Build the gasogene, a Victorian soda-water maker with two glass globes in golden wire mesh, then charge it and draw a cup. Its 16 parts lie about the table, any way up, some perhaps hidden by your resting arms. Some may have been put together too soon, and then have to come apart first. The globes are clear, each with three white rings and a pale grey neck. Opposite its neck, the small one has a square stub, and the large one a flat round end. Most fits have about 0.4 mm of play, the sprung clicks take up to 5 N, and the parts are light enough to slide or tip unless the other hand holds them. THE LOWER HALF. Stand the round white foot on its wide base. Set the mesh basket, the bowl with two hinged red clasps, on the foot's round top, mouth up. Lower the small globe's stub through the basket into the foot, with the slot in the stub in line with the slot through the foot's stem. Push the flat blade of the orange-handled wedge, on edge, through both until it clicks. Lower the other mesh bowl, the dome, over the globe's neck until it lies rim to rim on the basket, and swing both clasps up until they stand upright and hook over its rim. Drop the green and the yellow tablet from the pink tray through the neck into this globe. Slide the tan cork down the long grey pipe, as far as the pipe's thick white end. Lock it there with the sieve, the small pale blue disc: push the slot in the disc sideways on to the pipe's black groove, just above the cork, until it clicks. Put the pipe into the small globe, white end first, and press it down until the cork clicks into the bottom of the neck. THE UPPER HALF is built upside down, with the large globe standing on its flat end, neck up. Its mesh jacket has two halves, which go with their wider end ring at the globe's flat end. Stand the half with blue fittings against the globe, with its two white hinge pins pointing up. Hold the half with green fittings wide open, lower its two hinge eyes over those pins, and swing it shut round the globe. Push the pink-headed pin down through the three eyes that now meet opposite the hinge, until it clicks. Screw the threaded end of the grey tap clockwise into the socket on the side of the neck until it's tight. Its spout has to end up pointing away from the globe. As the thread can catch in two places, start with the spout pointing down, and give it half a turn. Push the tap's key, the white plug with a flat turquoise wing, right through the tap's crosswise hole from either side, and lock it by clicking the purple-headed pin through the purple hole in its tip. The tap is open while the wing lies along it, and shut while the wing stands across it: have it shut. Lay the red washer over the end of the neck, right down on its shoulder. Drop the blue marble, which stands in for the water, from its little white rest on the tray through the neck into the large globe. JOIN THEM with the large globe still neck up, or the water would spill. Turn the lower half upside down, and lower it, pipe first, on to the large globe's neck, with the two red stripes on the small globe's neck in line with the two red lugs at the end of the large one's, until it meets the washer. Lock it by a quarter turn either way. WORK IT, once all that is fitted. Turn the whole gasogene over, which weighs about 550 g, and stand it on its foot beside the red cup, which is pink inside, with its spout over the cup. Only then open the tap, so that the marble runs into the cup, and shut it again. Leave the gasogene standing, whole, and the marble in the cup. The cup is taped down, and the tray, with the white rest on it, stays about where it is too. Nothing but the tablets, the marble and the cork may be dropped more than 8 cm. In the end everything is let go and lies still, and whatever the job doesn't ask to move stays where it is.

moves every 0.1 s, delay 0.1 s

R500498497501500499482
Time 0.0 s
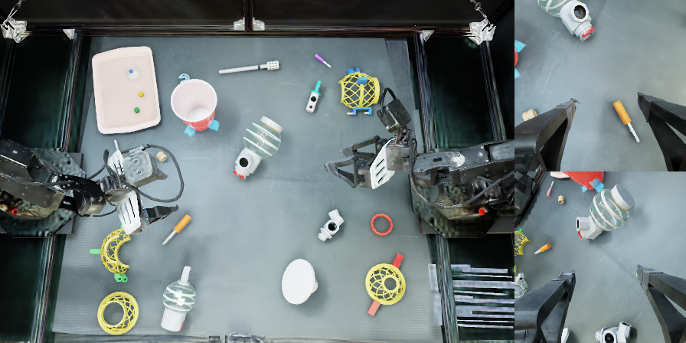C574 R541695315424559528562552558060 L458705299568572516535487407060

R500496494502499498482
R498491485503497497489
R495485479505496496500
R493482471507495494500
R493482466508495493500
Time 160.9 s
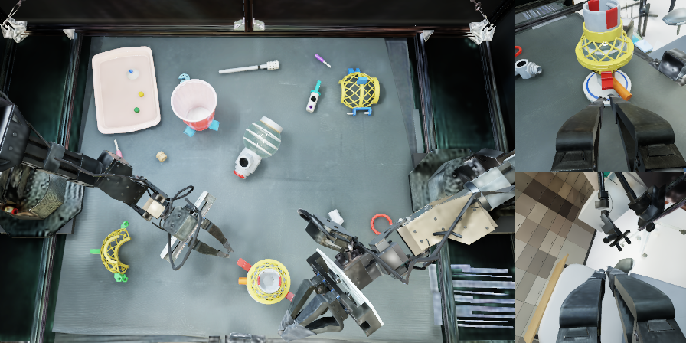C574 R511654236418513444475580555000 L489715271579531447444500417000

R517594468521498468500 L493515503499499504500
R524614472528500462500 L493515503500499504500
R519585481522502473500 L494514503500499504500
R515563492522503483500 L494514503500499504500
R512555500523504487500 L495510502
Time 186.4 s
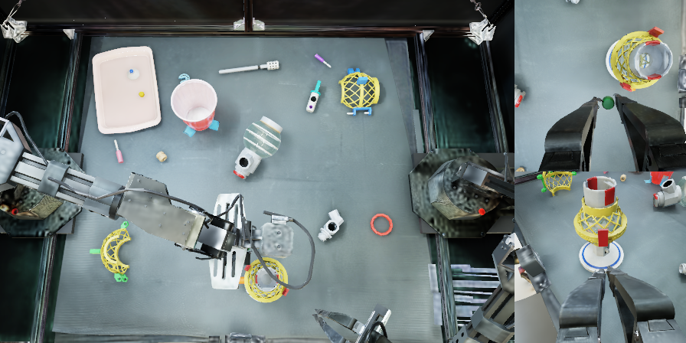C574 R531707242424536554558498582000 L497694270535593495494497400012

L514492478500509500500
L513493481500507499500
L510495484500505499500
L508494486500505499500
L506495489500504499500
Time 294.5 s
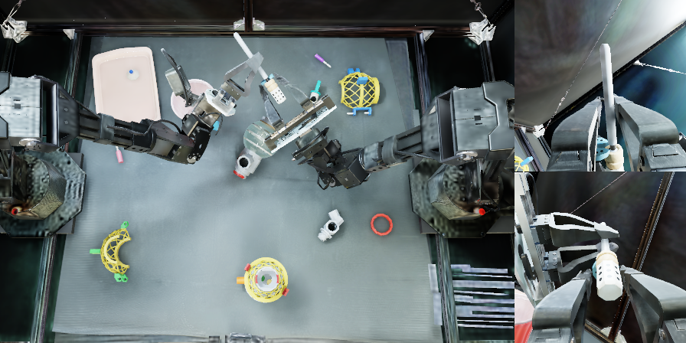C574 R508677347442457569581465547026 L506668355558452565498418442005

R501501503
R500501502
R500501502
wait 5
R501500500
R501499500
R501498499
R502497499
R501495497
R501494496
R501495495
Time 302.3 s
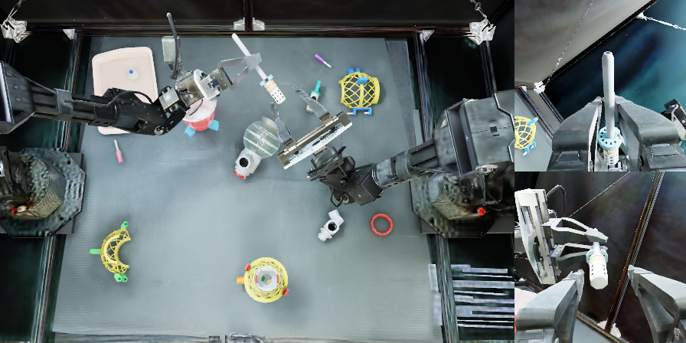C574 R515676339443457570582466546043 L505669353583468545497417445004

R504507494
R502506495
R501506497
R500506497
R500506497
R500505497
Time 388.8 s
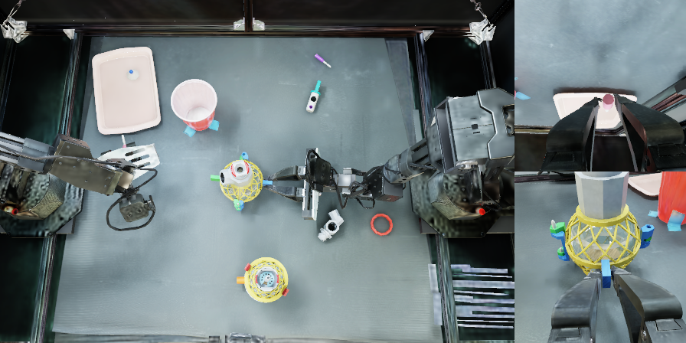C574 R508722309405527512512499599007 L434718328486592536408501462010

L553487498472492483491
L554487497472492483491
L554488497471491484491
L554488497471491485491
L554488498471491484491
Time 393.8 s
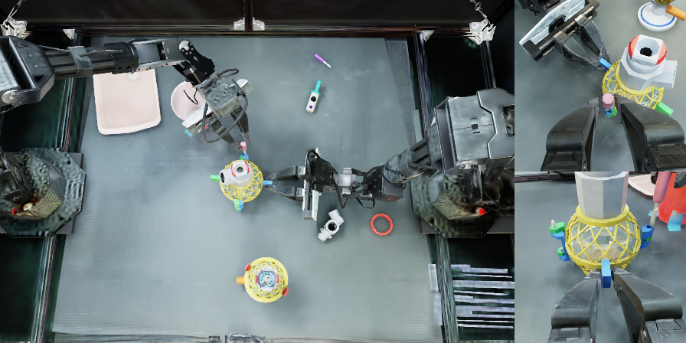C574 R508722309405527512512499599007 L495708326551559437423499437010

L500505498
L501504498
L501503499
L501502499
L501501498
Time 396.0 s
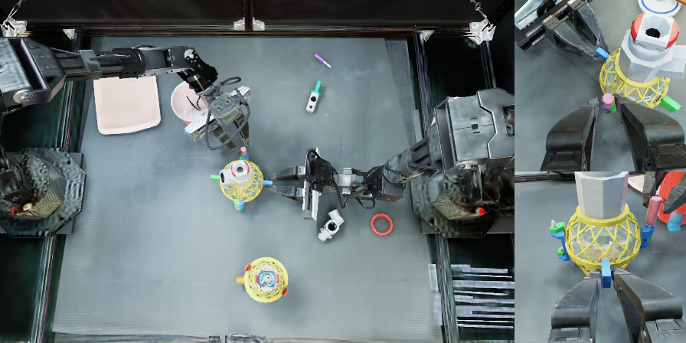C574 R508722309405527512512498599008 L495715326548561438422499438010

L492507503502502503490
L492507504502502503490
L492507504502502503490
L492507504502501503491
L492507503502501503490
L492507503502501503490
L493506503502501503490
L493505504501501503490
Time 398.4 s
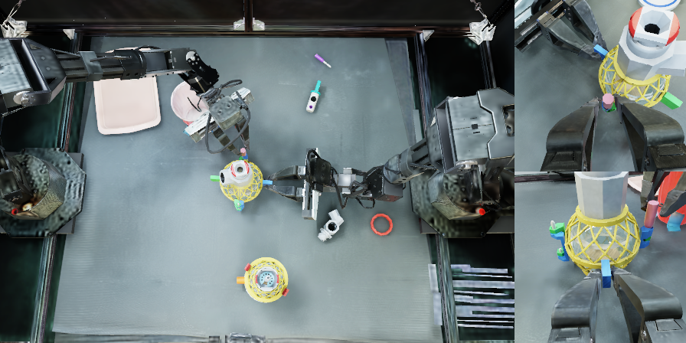C574 R508722309405527512512498599007 L495716326547564439421500439010

L491512503503502504491
L491511503502502504491
L491511503502502504491
L491511503502502504491
L491511503502502504491
L491511503502501503491
L492511503502501503491
L491511503502501504491
L491511503502502504491
L491512503501501504491
L491511503501501504491
L491512503501501504491
L496505501501501502518
L501499499500500500518
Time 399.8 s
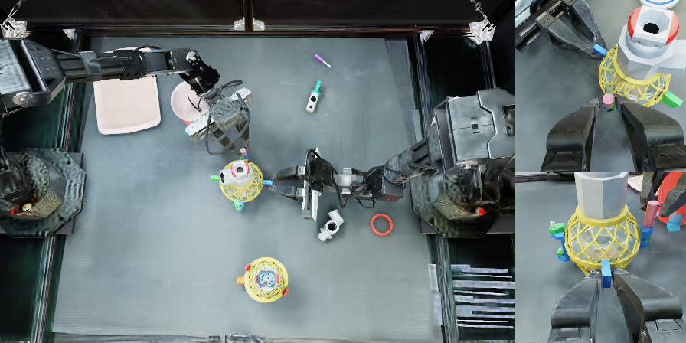C574 R508722309405527512512498599007 L495716326546565440420501440012

L501499499499499499513
L503495498
L500493500
L499490503
L493483511
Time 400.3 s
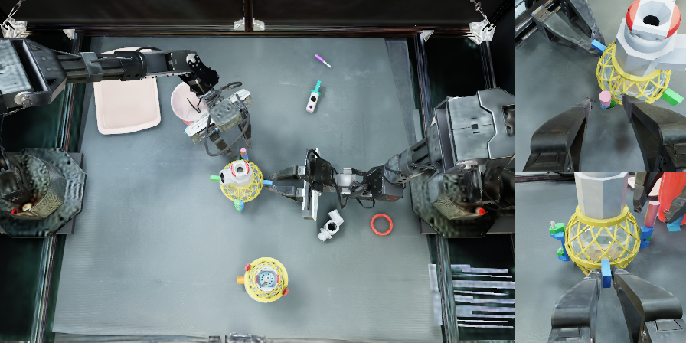C574 R508722309405527512512498599007 L494717326546565440420500440027

L488475517
L488470521
L489470520
L495477512
L500482506
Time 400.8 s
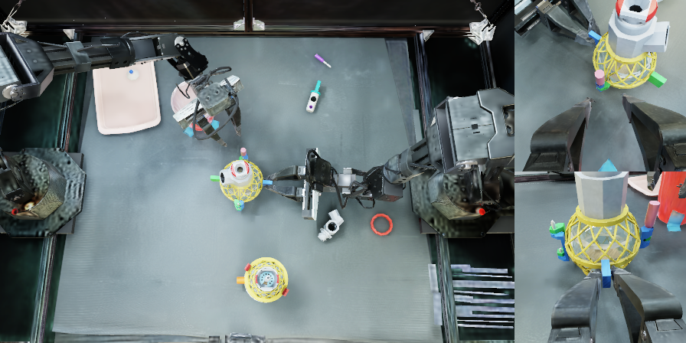C574 R508722309405527512512498599007 L488713332545565439420499440027

L504485503
L504485502
L504486502
L505486502
L503490502
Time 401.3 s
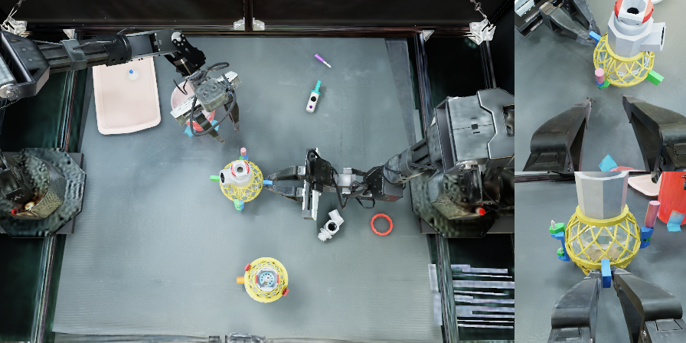C574 R508722309405527512512498599007 L488710333545565439420500440027

L503493501
L501497501
L501498501
hold
hold
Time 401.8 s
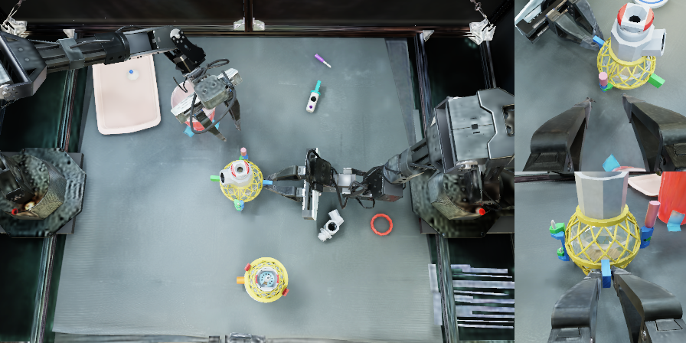C574 R508722309405527512512498599007 L489708333547564439420501440027

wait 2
R500500500500500500516
R500500501500500500516
R500500501500500500513
hold
R504499500
R507498500
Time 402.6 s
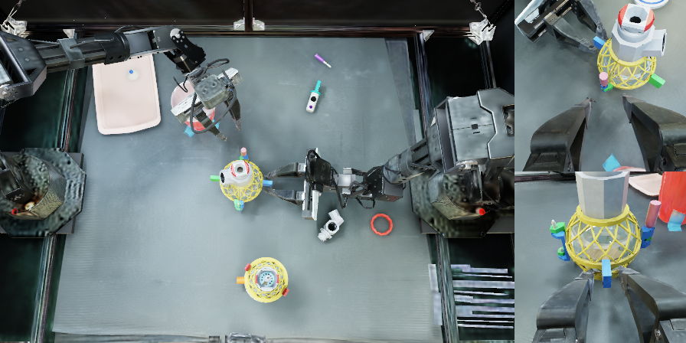C574 R508723309405527512512498599022 L489708333547564439420501440027

R514495499
R517492499
R517491498
R514492498
R512493498
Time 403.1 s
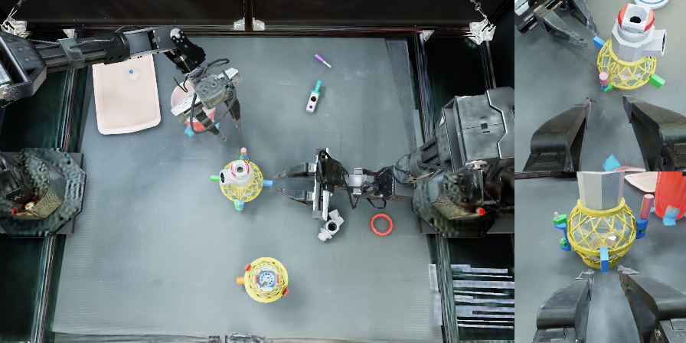C574 R515721309405528512512498599022 L489708333547564439420501440027

R510494499
R509495499
R508495499
R508495499
R508495499
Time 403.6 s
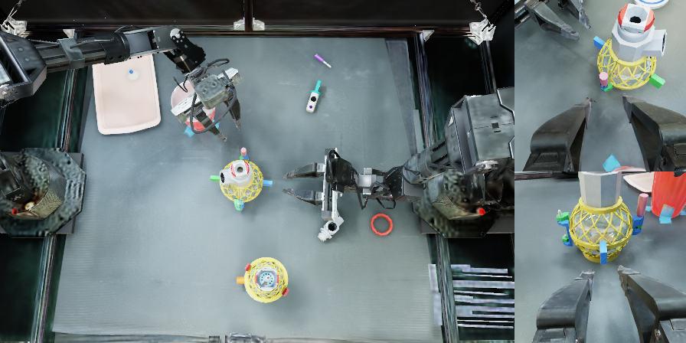C574 R518720308405528512512498599022 L489708333547564439420501440027

R506496499
R503497499
R501498499
R501498500
hold
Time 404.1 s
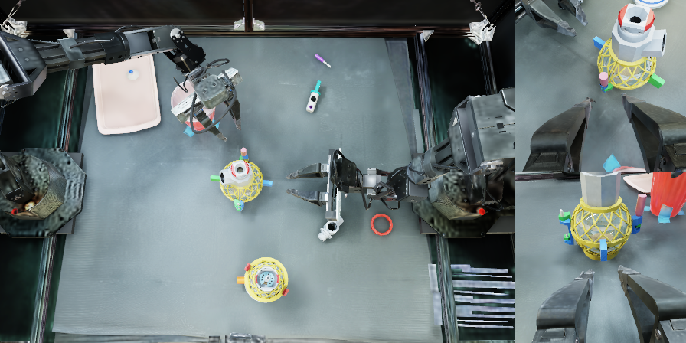C574 R520720308405527512512498599022 L489708333547564439420501440027

hold
hold
hold
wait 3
R496496498502499498526
R492492494504497495526
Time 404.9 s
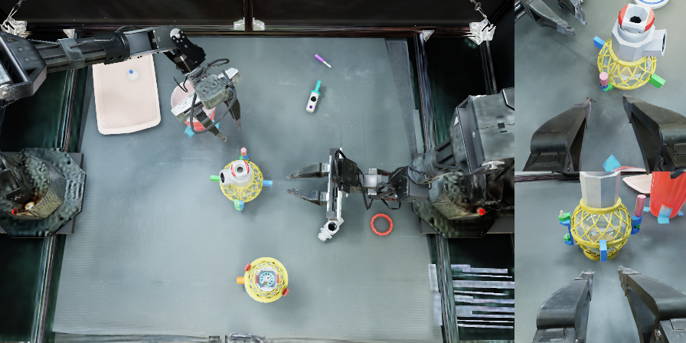C574 R520719308405527512512498599027 L489708333547564439420501440027

R487489487508492488515
R482486480510488483500
R485490476511486479500
R491496474511484476500
R506500467511478469500
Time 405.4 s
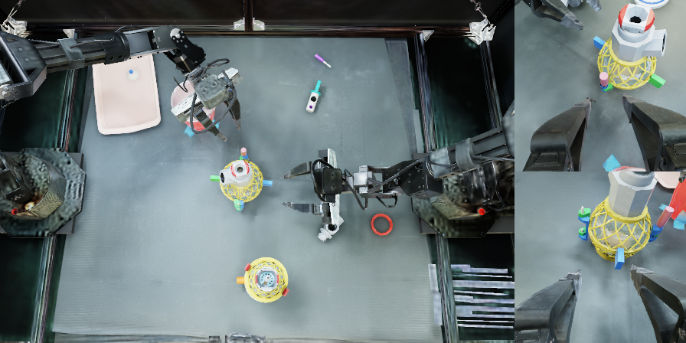C574 R517716301415552504493482598047 L489708333547564439420501440027

R512500474508481474500
R521500471510477469500
R516498478508481476500
R523496478506480476500
R528494480504481477500
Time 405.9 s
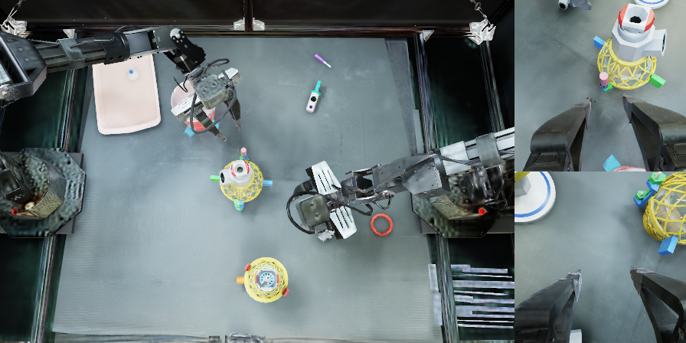C574 R526718291445583491455480587047 L489708333547564439420501440027

R536494481503480476500
R539494482503480476500
R531493487502484481500
R521493490501488487500
R508493494500493494500
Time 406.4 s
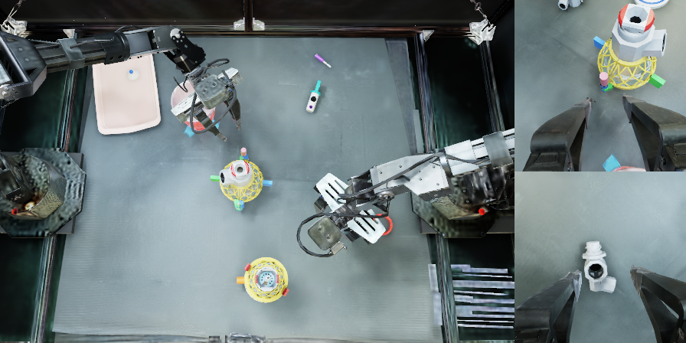C574 R541718286477596486432494573047 L489708333547564439420501440027

R499494495500496498500
R495495496
R494495496
R494495497
R494495497
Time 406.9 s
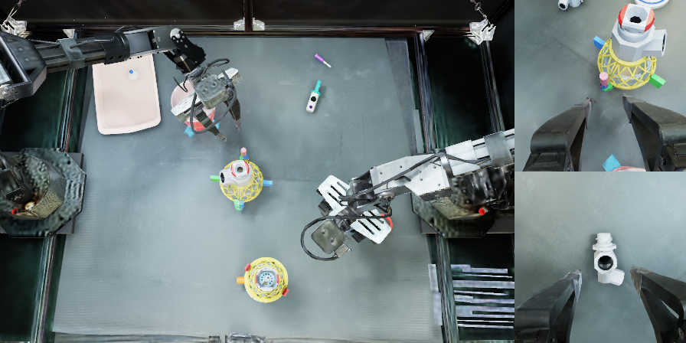C574 R543717286481597486429497571047 L489708333547564439420501440027

R495497497
R497499498
hold
hold
hold
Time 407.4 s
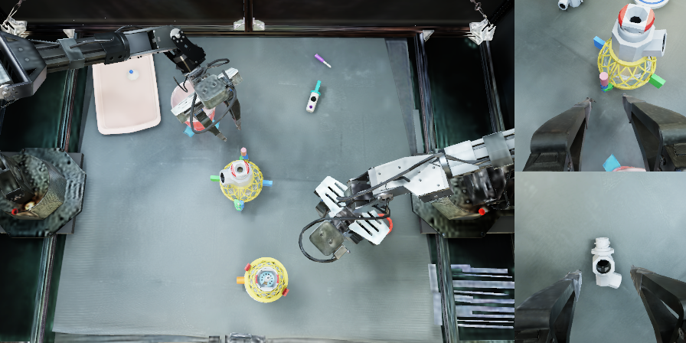C574 R542716285481597485428496570047 L489708333547564439420501440027

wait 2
R500503499
R499506499
R498514497
R497519496499500499500
R498522496
R500522497
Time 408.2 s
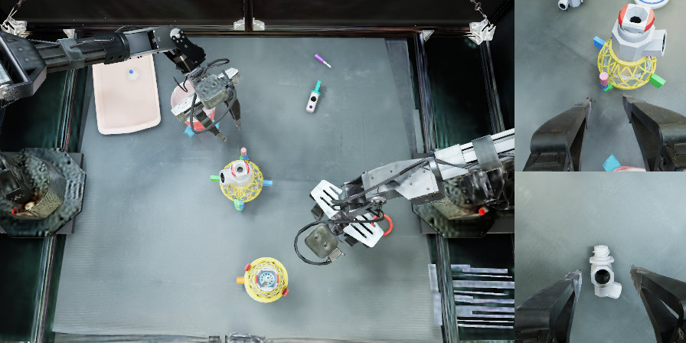C574 R540721284481597484428497569047 L489708333547564439420501440027

R502517498
R504515498
R504513499
R504513499
R505510500
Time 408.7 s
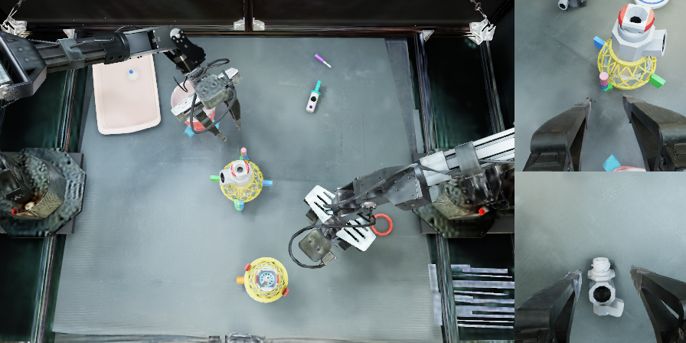C574 R538726283481597484428497570047 L489708333547564439420501440027

R506510500
R506511500
R506510500
R506508500
R506507500
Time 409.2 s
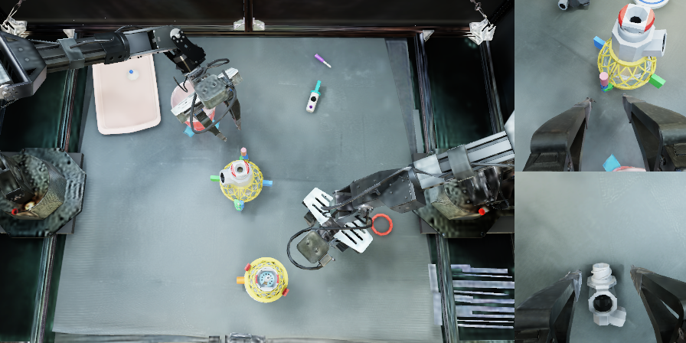C574 R538729282481597484428497570047 L489708333547564439420501440027

R506506500
R506504501
R507503501
R506503501
R505502501
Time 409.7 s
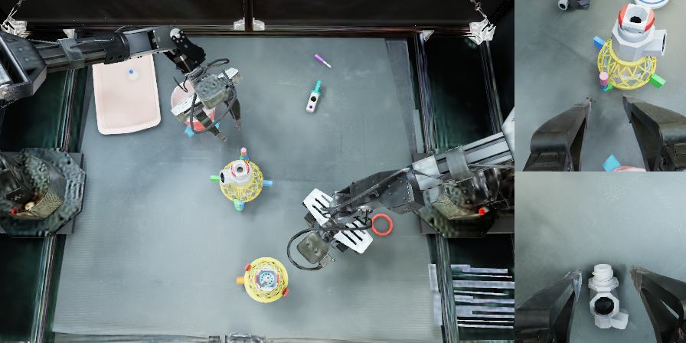C574 R539730282481597484428498570047 L489708333547564439420501440027

R503501501
hold
hold
hold
hold
R500499499500500500460
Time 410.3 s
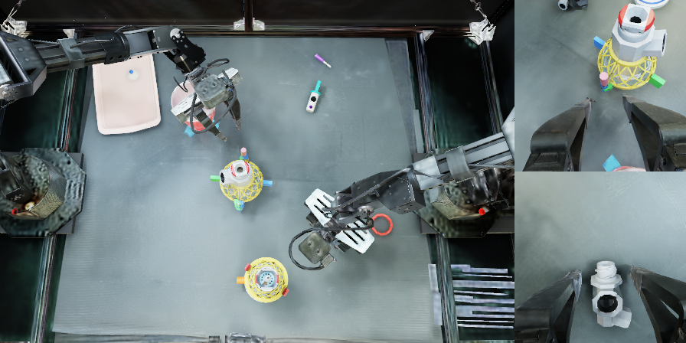C574 R539730282482597484428498570047 L489708333547564439420501440027

R500499500500500500460
R499499500500500500466
R499499500500500500472
R499499500500500500472
R499499500500501500472
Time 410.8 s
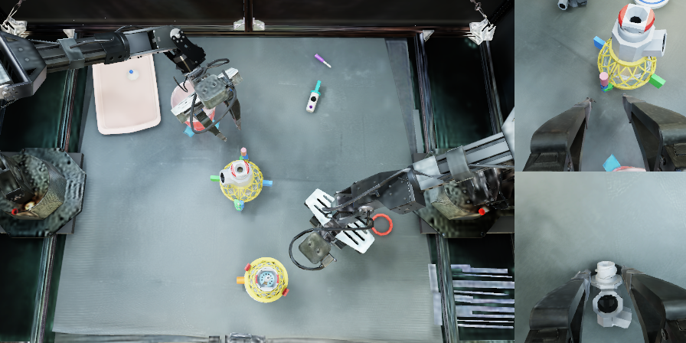C574 R540730282482597485428498570029 L489708333547564439420501440027

hold
hold
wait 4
R499494500
R499487500
R498479500
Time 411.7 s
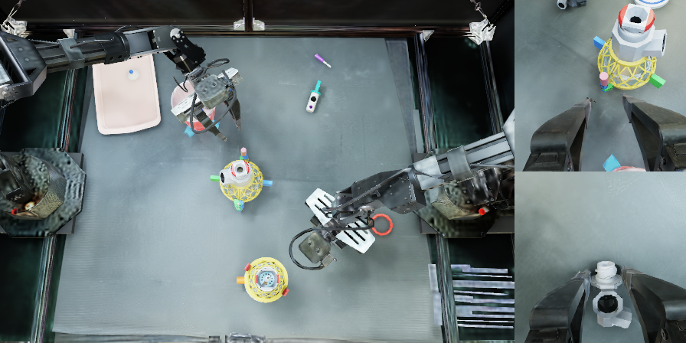C574 R540729282483597485429498570029 L489708333547564439420501440027

R498474500
R498475500
R498478500
R498487500
R498493500
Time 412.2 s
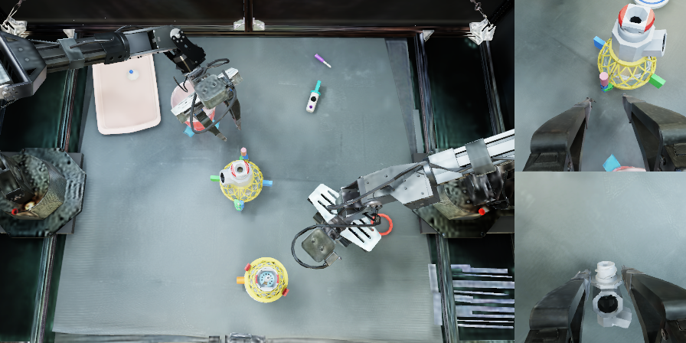C574 R540720282483597485429498570029 L489708333547564439420501440027

R497497500
R497498500
R497498500
R498499500
R498499500
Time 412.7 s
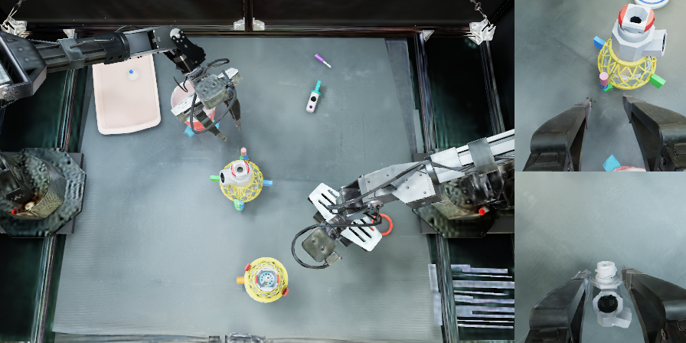C574 R540719282482597485429498570029 L489708333547564439420501440027

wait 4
R496497501503496502490 L502493496501504498525
R492494503505492504490 L504486492501507495525
R483486505510483508490 L508472482502516489514
R476479506514476511490 L513461473503523483500
R470473507518470514490 L517457464504529479500
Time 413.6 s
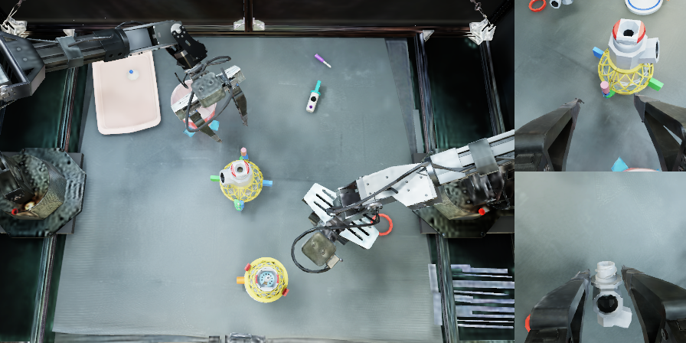C574 R534715284476597491419485556029 L492700330544561434413512452051

R468471508520467516490 L518457459504532477500
R465469509521466517490 L519465459504533476500
R463468509521466517490 L519473458504534477500
R463467509521466517490 L519486460503533478500
R463467509521466518490 L518494461503532479500
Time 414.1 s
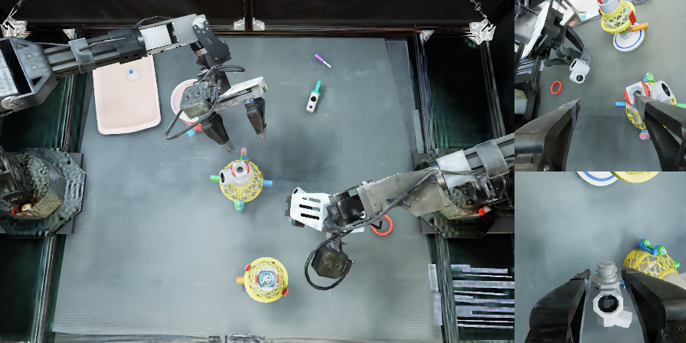C574 R520702287454589503411454500029 L502683313530554421413550501051

R464468509520468517490 L514501469502524485500
R465469509519470517490 L511504476501518490500
R473476509514478513490 L506506486500510495500
R480481507510484510490 L503506492500505499500
R489489504505492505490 L501505495
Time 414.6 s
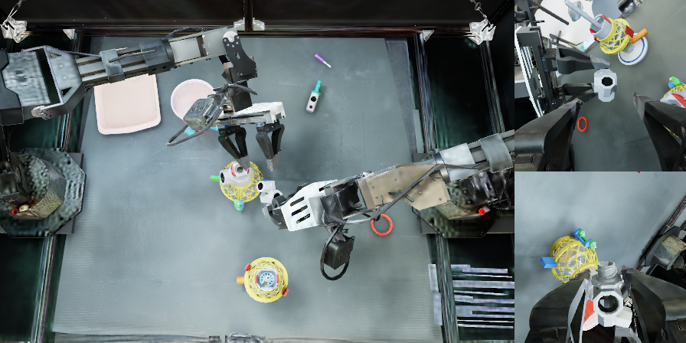C574 R507691290435576500433443451029 L506681305520552417426563522051

R495494502502498503490 L501506495
R498497501 L501506496
R499497501 L501506496
R499498501 L500505496
R499498501 L500503497
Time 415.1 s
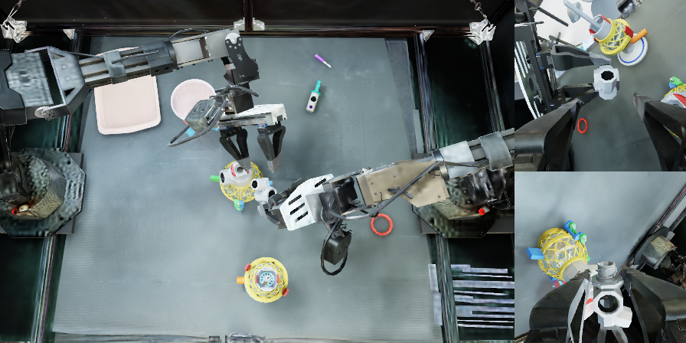C574 R506690290434575500436443449029 L507682304518552417426563523051

L500502499
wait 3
L501502497
L502504494
L503508487
L503511484499499500500
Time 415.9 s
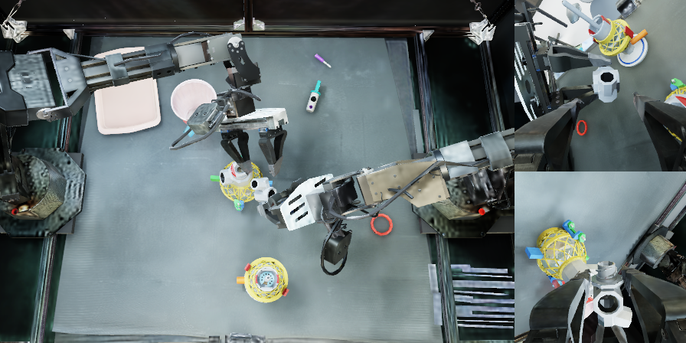C574 R506690290433574500436443449029 L508683302518553417426563523051

L502510487
L501508488
L501508490
L501507490
L501507491
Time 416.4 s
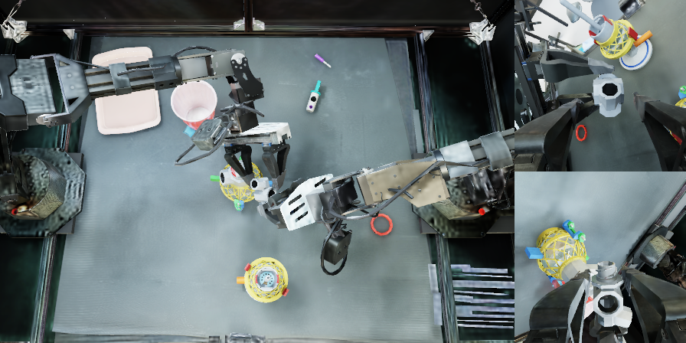C574 R506690290433574500436443449029 L509686297519552417426563522051

L500506492
L500506492
L500506493
L500505494
L499504495
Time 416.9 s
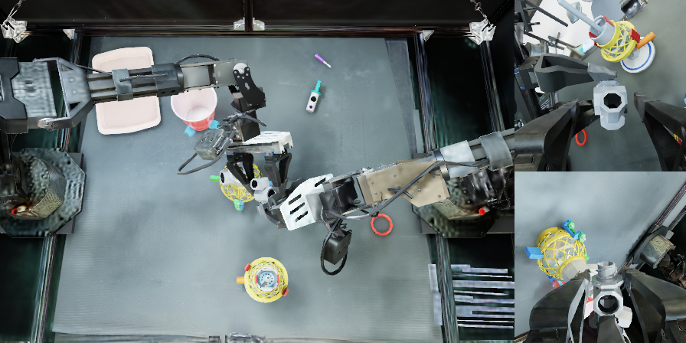C574 R506690290433574500436443449029 L510688294519552417426563522051

L499504497
L499503499
L499502500
L499502500
L499502500
hold
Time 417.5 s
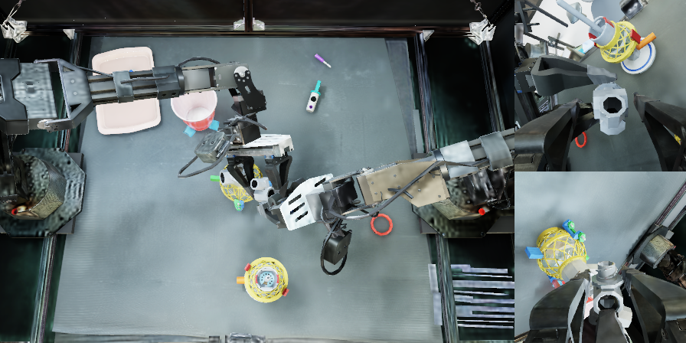C574 R506690290433574500436443449029 L510689293519552417426563522051

hold
hold
hold
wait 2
L500500500500500500460
L500500500500500500460
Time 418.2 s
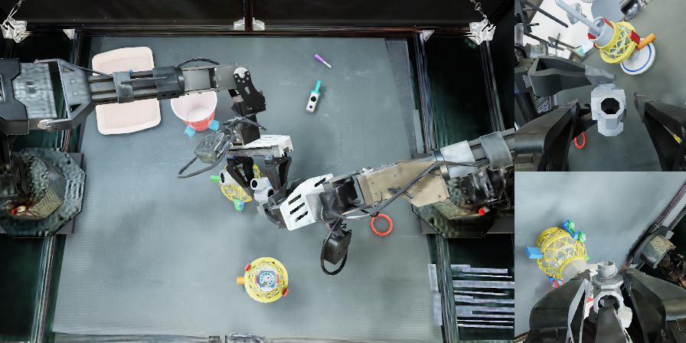C574 R506690290433574500436443449029 L510689293519552416425563522038

L500499500500500500462
L500500500500500500469
L500499500500500500469
L500500500500500500469
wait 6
R501500500500500500514
R500500500500500500510
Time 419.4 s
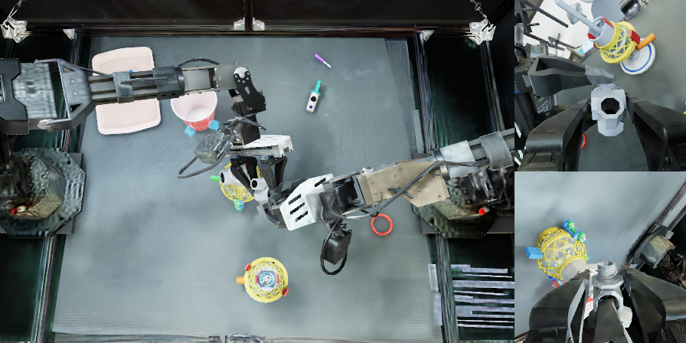C574 R506690290433574500436443449030 L510689293519552416425563522031

R500499500500500500508
hold
R503497500
R505494500
R512485499
